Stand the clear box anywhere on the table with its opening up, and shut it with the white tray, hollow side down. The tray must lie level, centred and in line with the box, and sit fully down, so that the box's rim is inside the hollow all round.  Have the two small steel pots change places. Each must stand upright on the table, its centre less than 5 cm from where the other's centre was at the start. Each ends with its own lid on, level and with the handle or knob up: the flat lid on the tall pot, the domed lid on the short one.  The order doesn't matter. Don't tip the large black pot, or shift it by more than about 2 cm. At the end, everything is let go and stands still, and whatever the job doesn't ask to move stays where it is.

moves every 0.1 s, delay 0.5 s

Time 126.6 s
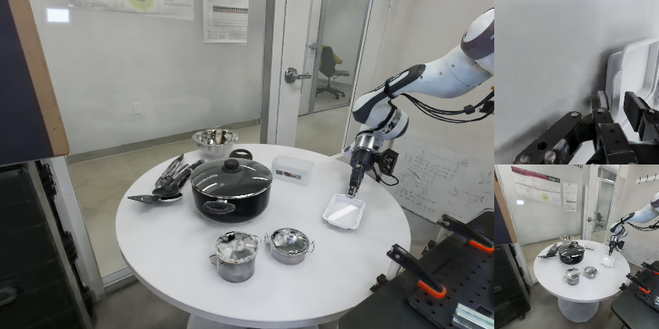C526 R588625444459559431469419449019e637509400

hold
hold
hold
R500500500500500500480
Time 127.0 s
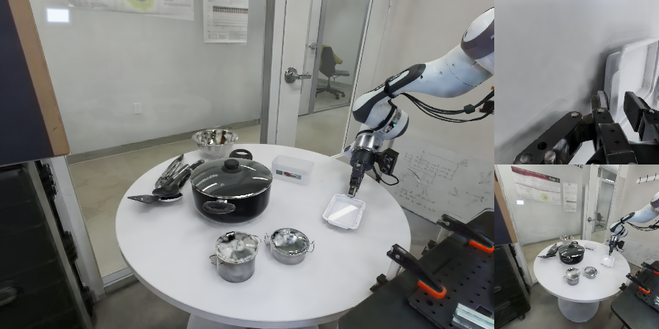C526 R589625444459559430470419449019e637509400

R500500500500500500480
R500500500500500500484
R500500500500500500490
R500500500500500500490
R500500500500500500490
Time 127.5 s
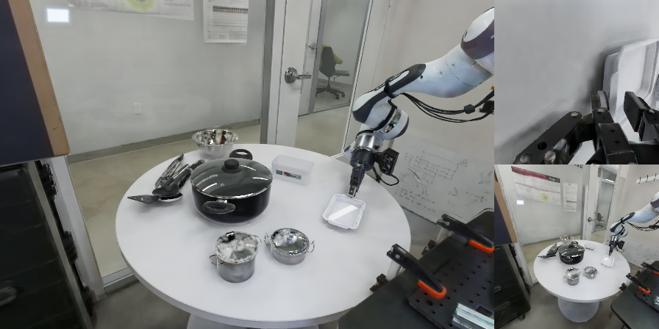C526 R589625443459559430470419450018e637509400

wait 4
R499490498497500502490
R498480496495500503490
R496472494493500504490
R495466495493501505490
R493465494493501505490
R492465492493502505490
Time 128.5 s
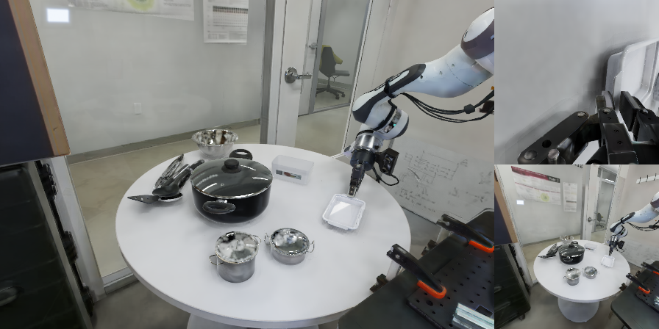C526 R589625443459558430470419450011e637508400

R493459492493502504490
R494452492494502503490
R497462494496502501490
R499474496498502500495
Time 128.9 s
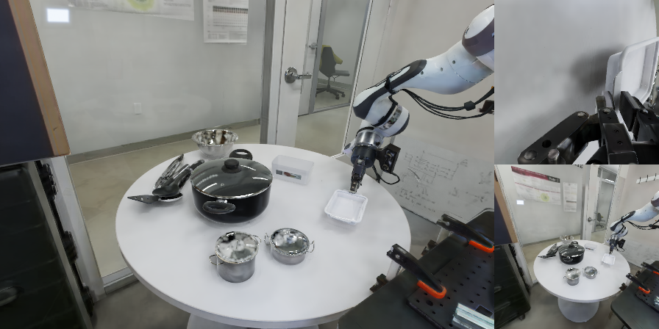C526 R588618441458552426473415455011e637507400

R500486496
R499493495
R498496496498502500500
R498497498
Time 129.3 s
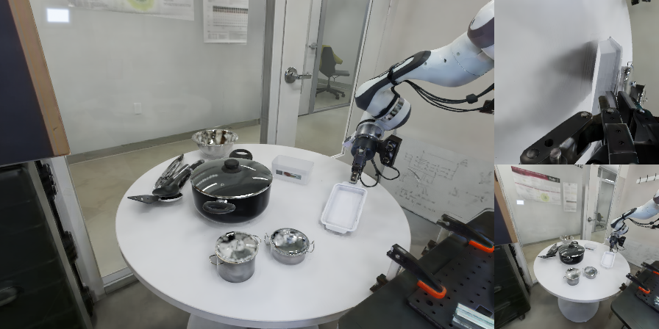C526 R585607439456546423477411460004e638503400

R499497500
R499497501
R499498502
R499500501
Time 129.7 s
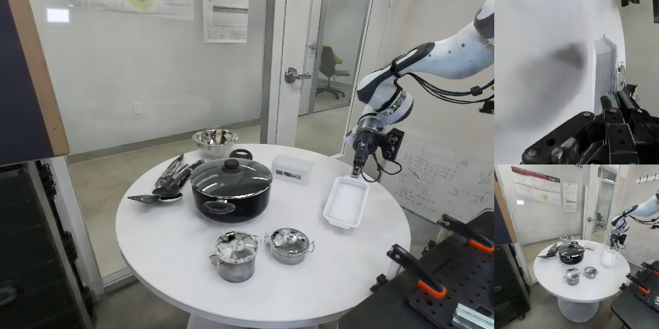C526 R586603438457546423477411460002e639499399

hold
hold
hold
hold
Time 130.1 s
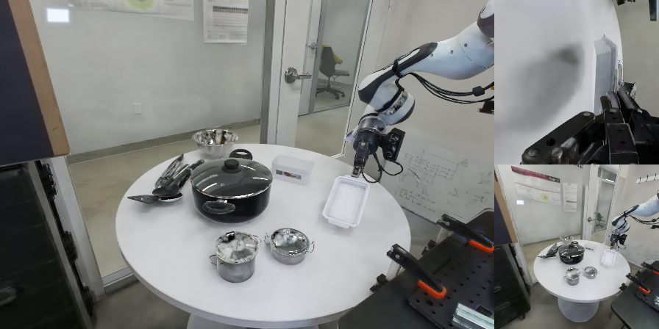C526 R585602438455545423477411462002e641499399

hold
R499498503496505496499
R498494504491511492498
R498491505487515489499
R500489506485517488498
R502488506484517488498
R503487506483517488499
R503486505482517488499
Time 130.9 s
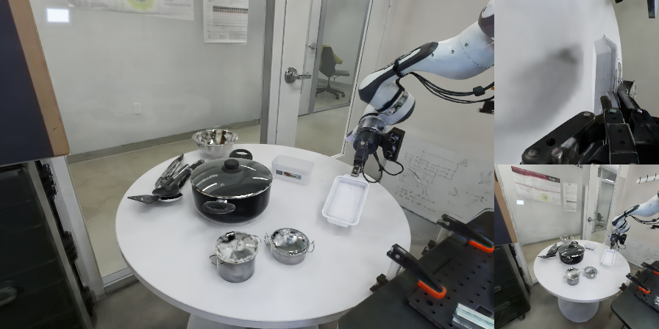C526 R585602438454544423474410464002e641499399

R502485504482517488499
R502485503482517487499
R502485501482517487498
R501486501482517487499
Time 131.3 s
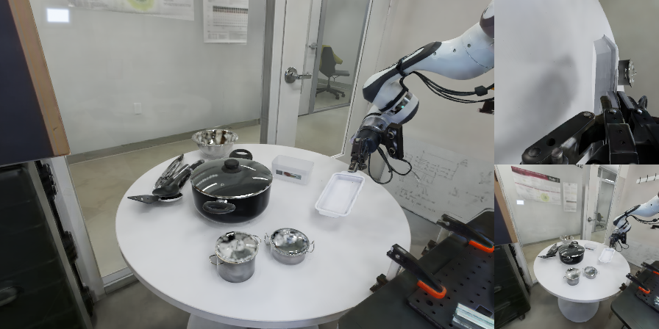C526 R583599440445539426459410483002e642499398

R501488502482517487499
R500490503482517487499
R499492504482517487499
R499493505482517487499
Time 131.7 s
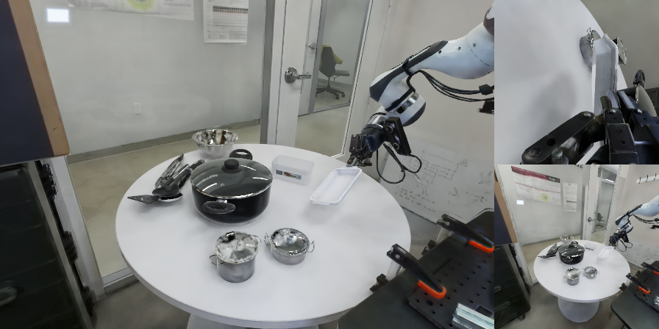C526 R582595442436534431448415507002e644498398

R498494505482517488498
R498495506481516488499
R498496507481516489499
R497498508481516489499
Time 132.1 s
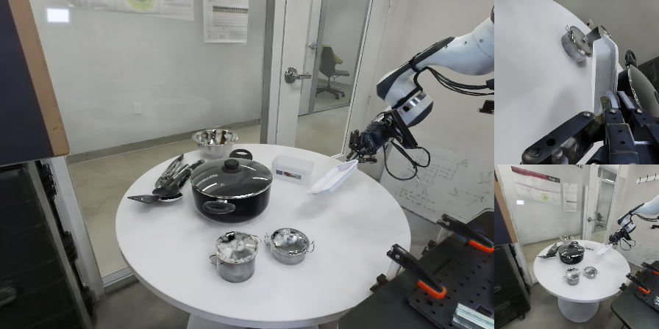C526 R581592444428530437441426532002e645494396

R497499508480517489499
R496499508480517489499
R496499508480516489499
R496499508480516489499
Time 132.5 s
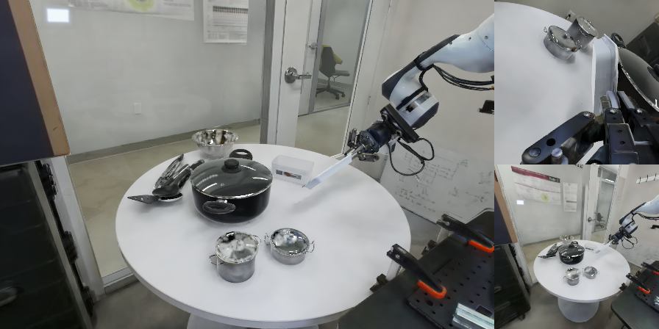C526 R580590447421527445441441555002e646491396

R496499509480516489499
R496499509480516490499
R496500509480516490499
R496500508479516490499
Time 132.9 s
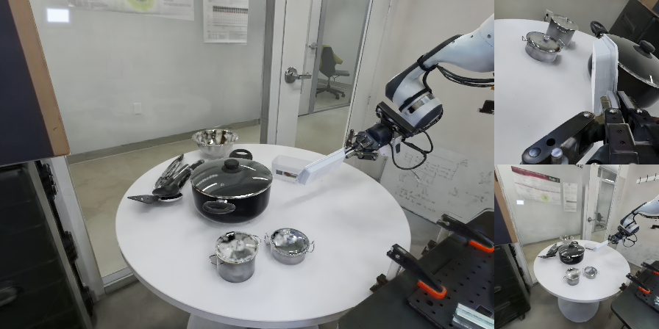C526 R578590450415525454448459575002e647489395

R495501508479515490499
R494501508479515491499
R494501509479514492499
R493502509478514494499
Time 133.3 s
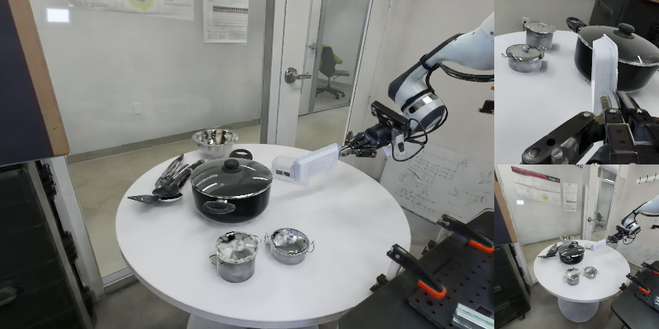C526 R577590454410525465459481589002e647487394

R493503509478514495499
R493505509478514497499
R493505509478514498499
R493506510477514499499
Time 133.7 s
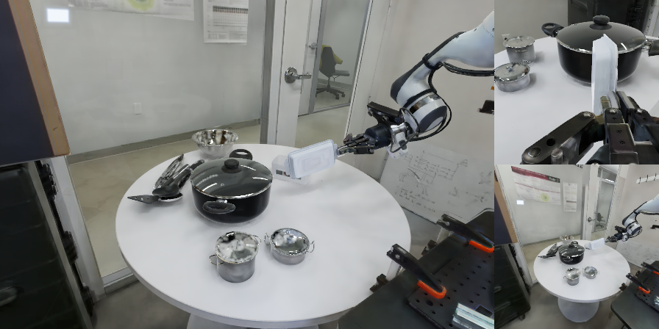C526 R575590457407525475475503597002e646484394

R493506511477514501499
R492507511477514502499
R492509512477514503499
R491511512477514504499
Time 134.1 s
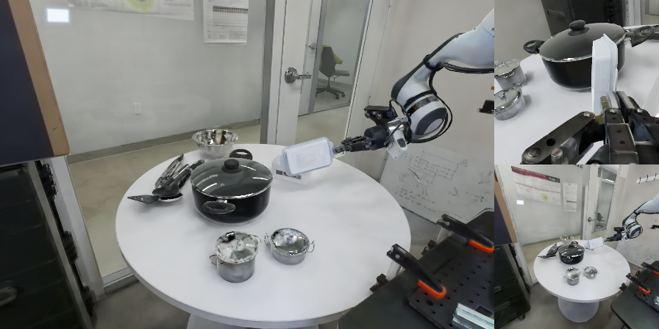C526 R573590461404524484491525596002e646483393

R491512513477514504499
R491512513477514504499
R491511514477514505499
R490510514477514505499
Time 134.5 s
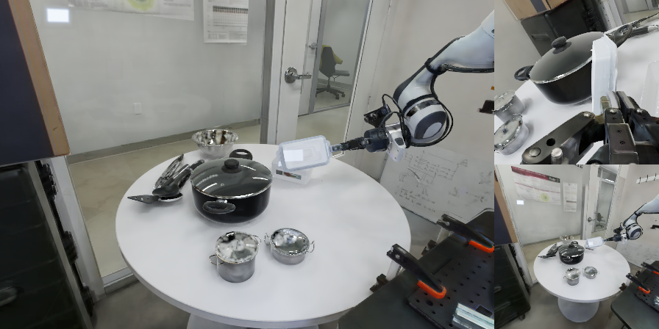C526 R572591464402520494505547588002e646483393

R489509514478514505499
R488509513478514506499
R489510512478514507499
R490511511478514508499
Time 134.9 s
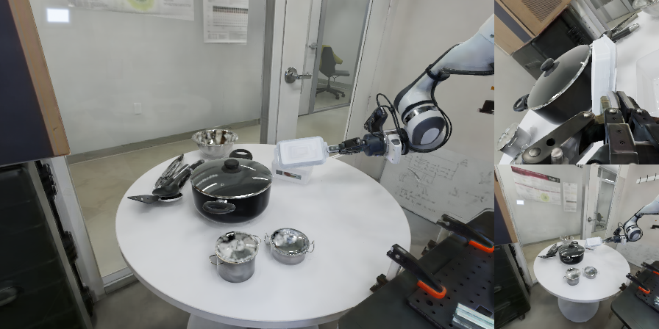C526 R571593467402517506515566573002e646485394

R491511510478514509499
R493512510479514511499
R494511509479514512499
R496511508481513512499
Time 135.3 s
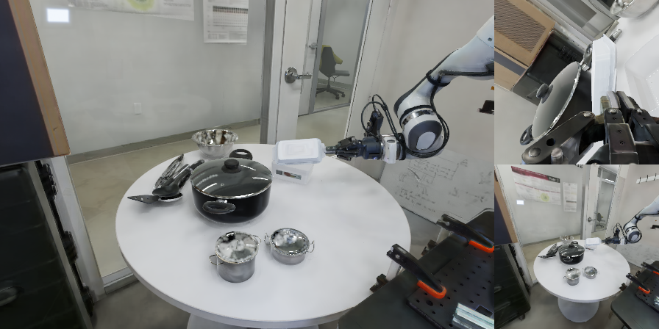C526 R569595471403515517522582553002e646486394

R497511508482512512499
R497509507486510511499
R497508508486510510499
R497508508486510511499
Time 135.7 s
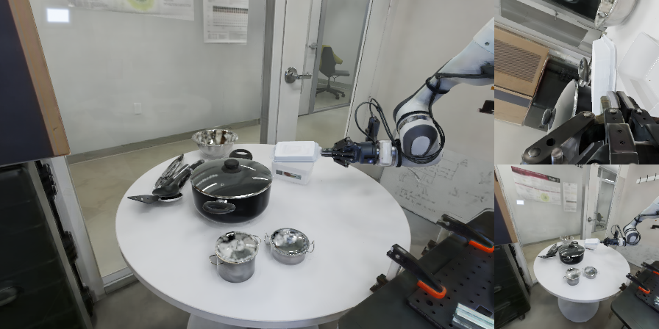C526 R567598473405513528521593530002e646488395

R496507508487509510499
R497505506492506507499
R497503506496504505499
R498501506499502503499
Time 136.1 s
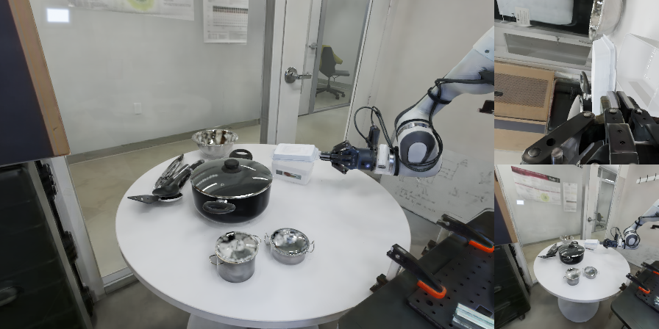C526 R567601473408510537514598510002e648491395

R498500506
R497500506
R497500505
R497501505
